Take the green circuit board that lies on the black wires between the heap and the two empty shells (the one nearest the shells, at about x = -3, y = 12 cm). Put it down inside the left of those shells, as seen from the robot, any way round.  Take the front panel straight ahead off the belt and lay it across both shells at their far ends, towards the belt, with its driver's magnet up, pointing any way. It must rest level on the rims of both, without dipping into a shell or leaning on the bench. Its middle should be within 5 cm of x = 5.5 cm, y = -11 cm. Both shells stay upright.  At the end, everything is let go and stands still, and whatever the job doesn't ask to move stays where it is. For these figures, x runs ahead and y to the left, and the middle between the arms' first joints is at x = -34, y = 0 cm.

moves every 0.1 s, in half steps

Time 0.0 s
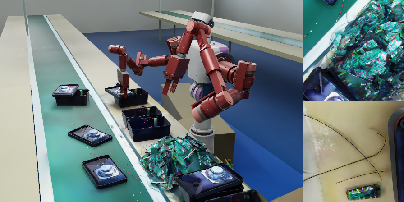C520 R452685791499600500469500595092e476658863 L517620608469595492539520590092e564612556

L496504505e497500501
L489512519503496499500e492496506
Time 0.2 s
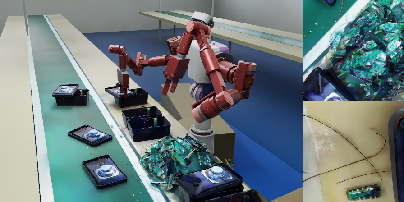C520 R452685791499600500469500595092e476658863 L517621609469595493538519591092e564612556

L481526536506488496500e487494508
L473542552506484494500e481492512
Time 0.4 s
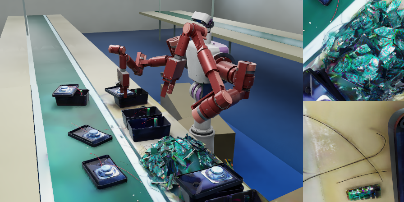C520 R452685791499600500469500595092e476658863 L514624614471596493532516593092e563611557

L468556565509482493500e476490515
L467570573512478491500e472492518
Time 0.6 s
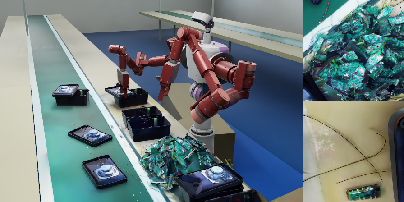C520 R452685791499600500469500595092e476658863 L510631621474597495524511596092e560611558

L469582580510472489500e469490523
L474594584511470487500e465488526
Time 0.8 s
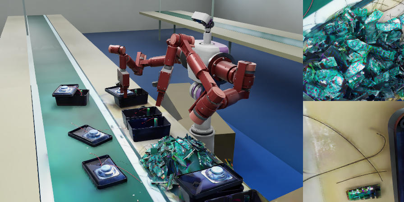C520 R452685791499600500469500595092e476658863 L507641630479598497513505599092e557610561

L482604585511468487500e465492526
L492610582510466484500e462492529
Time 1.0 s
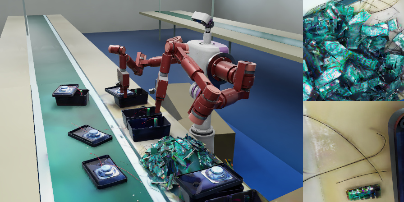C520 R452685791499600500469500595092e476658863 L505653639485599499499500600092e554609563

L502614579508466484500e461492531
L511614572506464483500e464494530
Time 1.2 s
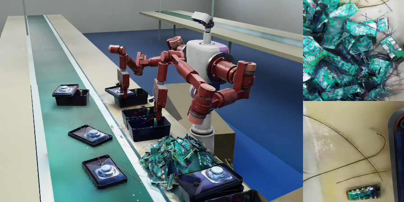C520 R452685791499600500469500595092e476658863 L506666647491600501484497599092e550609566

L520612562506466483500e467496528
L525606554503468484500e471496528
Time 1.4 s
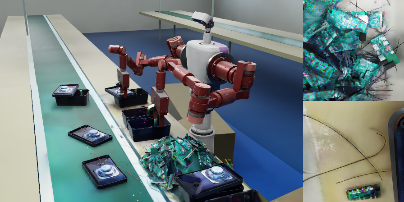C520 R452685791499600500469500595092e476658863 L508678654497600503470496595092e547608569

L528594542501470485500e472496526
L528580533500474487500e477498524
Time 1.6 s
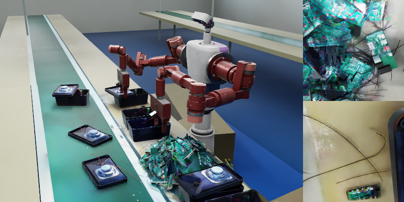C520 R452685791499600500469500595092e476658863 L511688658502600503459498591092e544608572

L527566525500478489500e481500519
L522548516501486492500e486500514
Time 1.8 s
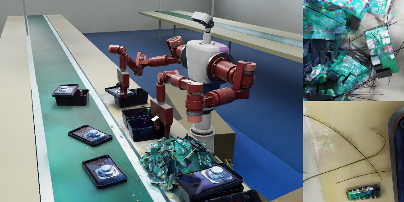C520 R452685791499600500469500595092e476658863 L513694660505600504452499588092e542609573

L512526508499492496500e493498508
L505508504e494498506
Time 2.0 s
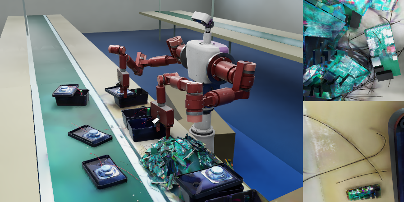C520 R452685791499600500469500595092e476658863 L514696661506600504450499587092e542609574

hold
hold
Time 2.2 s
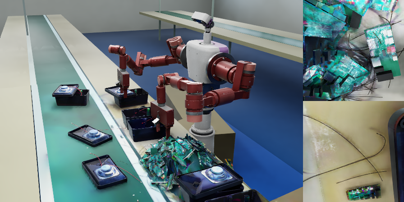C520 R452685791499600500469500595092e476658863 L514696661506600504450499587092e542609574

hold
hold
L502504511502494501460
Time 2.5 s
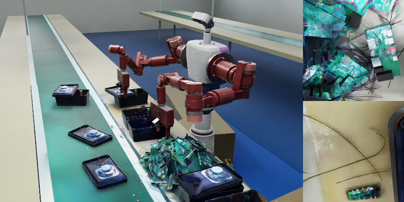C520 R452685791499600500469500595092e476658863 L514696661506600504449500586081e542609574

L503508520503488499460
L500500500500500500500
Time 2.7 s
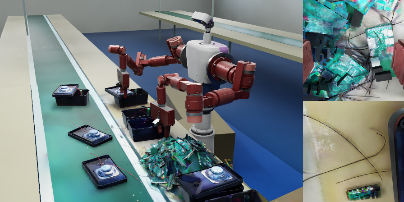C520 R452685791499600500469500595092e476658863 L515697661506600505447499585056e542609574

L500500500500500500513
L499498504503494499515
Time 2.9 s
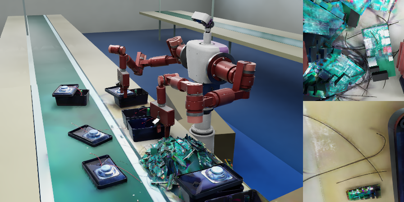C520 R452685791499600500469500595092e476658863 L514697662505600506445498584067e542609573

L499494496500500500505
L501498496
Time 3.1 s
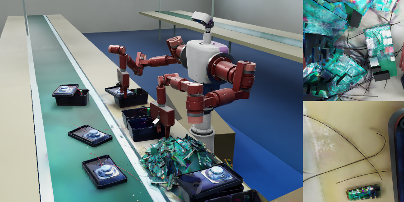C520 R452685791499600500469500595092e476658863 L514697661506600506446498584070e542610573

L500498500
hold
hold
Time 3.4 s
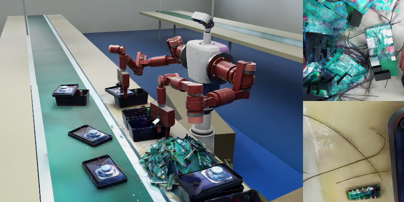C520 R452685791499600500469500595092e476658863 L515697661506600506446498584070e542610573

L502498513500496500474
L504500525503492499474
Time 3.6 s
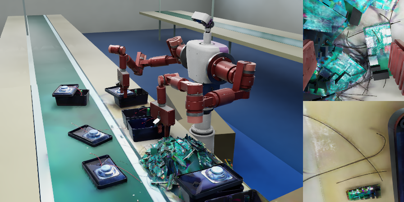C520 R452685791499600500469500595092e476658863 L515697663506600506444498583050e542609574

L507500528503490499491
L505498527502490501500
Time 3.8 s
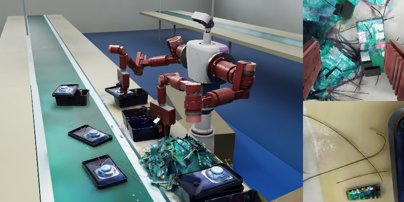C520 R452685791499600500469500595092e476658863 L515697665505600507440497580045e541610575

L502506524502490501500e493530508
L503516520503488499500e496542505
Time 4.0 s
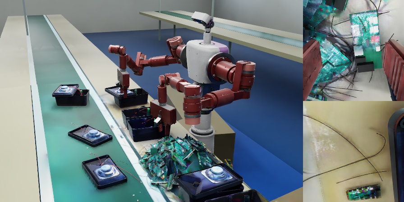C520 R452685791499600500469500595092e476658863 L516698668505599509436497577045e540613576

L504520518504488499500
L502520518504490499500
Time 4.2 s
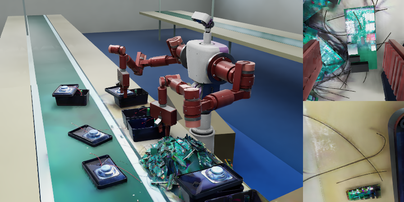C520 R452685791499600500469500595092e476658863 L516700670505599511433495574045e540616576

L503520516503490499500
L502522513502488501500
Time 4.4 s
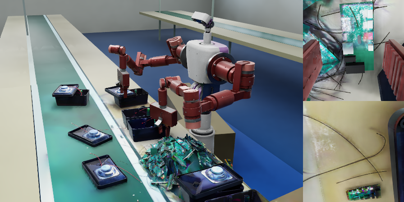C520 R452685791499600500469500595092e476658863 L516702672505599512430495571044e539618576

L502524511502488501500e504542501
L502524511503488499500e506548500
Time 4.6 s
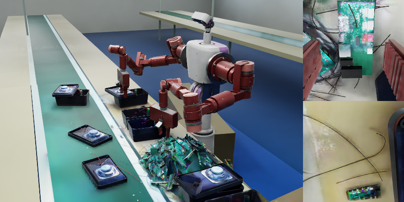C520 R452685791499600500469500595092e476658863 L516705673504599513426494567044e540622576

L502526507503494499500
L501526503
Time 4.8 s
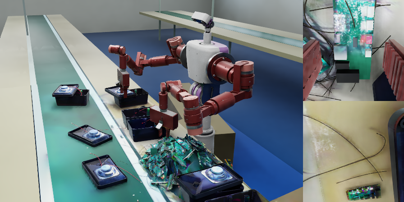C520 R452685791499600500469500595092e476658863 L516707674504599514425494566044e540625577

L500522500
L500520500
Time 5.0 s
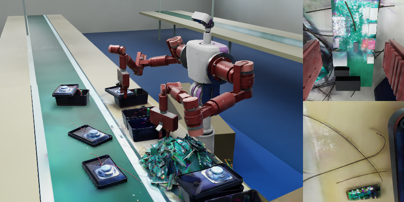C520 R452685791499600500469500595092e476658863 L516710674504599514425494566044e540627577

L500516500e506532502
L500510500e508534501
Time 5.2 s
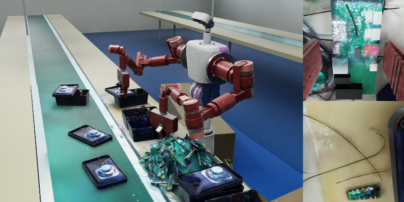C520 R452685791499600500469500595092e476658863 L517711674504599514425494566044e541630577

L502506501500500500460
L500500500500500500460
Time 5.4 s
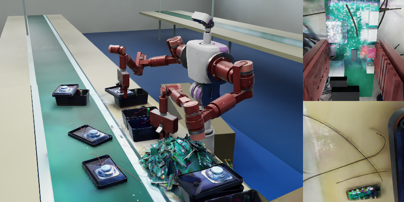C520 R452685791499600500469500595092e476658863 L517712674504599514425494566031e541631577

L500500500500500500469
L500500500500500500470
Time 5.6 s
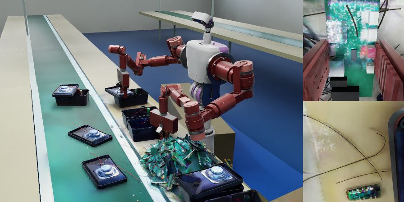C520 R452685791499600500469500595092e476658863 L517712674504599514425494566031e541631577

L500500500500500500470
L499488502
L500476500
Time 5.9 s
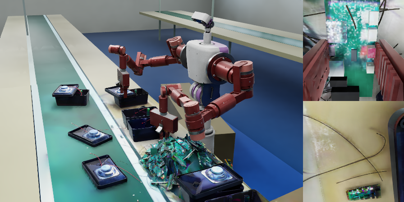C520 R452685791499600500469500595092e476658863 L516711673504599514425494566026e541630577

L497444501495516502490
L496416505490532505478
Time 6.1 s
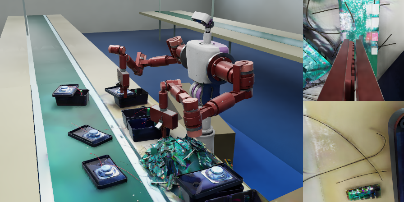C520 R452685791499600500469500595092e476658863 L516703674504599511431495572000e539626578

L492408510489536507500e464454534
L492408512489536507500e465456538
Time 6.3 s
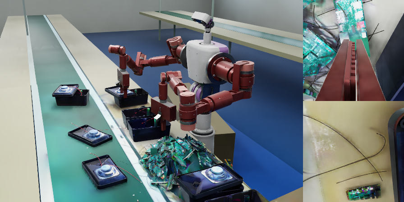C520 R452685791499600500469500595092e476658863 L515693674502600506442496581000e536622581

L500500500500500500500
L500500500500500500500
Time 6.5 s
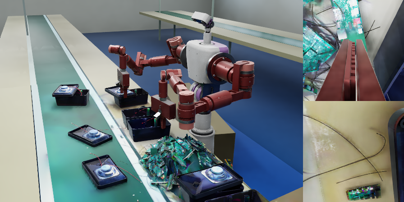C520 R452685791499600500469500595092e476658863 L515693675503600506442496582000e535621582

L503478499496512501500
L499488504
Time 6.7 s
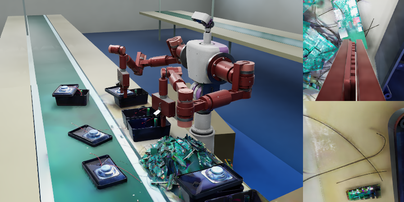C520 R452685791499600500469500595092e476658863 L515690675502600505446497584000e534619583

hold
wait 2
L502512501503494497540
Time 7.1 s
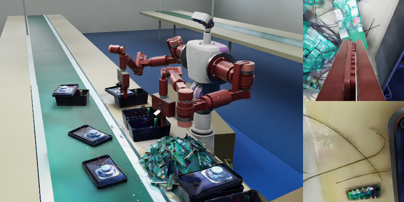C520 R452685791499600500469500595092e476658863 L515691675502600505445497583010e534620583

L501524503506486496540
L502516501503492497524
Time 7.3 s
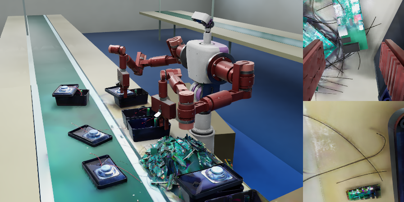C520 R452685791499600500469500595092e476658863 L516693675504600507441496581041e535621582

L502516501503492497500
L501524503505488498500e513542492
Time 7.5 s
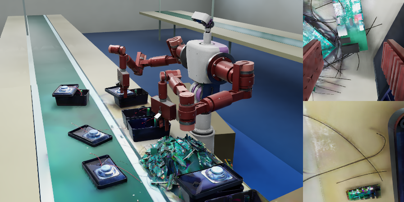C520 R452685791499600500469500595092e476658863 L516695676505600509438496579043e536624582

L502516501503494499500e510540495
L504516501503492497500
